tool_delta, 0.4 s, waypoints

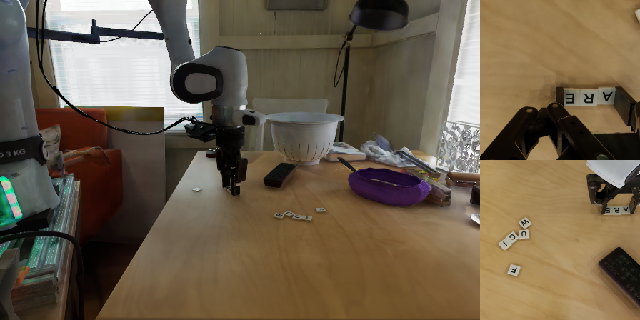R -26 281 749, 0 100 0, -45 0 89, 55. Camera 291, 0 26 96, 100 1 0

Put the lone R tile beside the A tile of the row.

R499500500499500500516
